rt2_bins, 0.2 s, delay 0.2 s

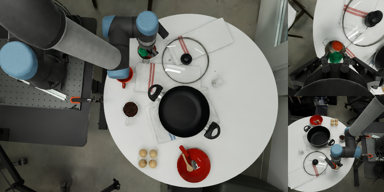R 416 172 105, -1 0 -100, 71 -70 0, 49. Camera 438 -129 1058, -1 8 -100, 99 10 0

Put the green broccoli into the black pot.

0 141 106 150 128 128 128 228
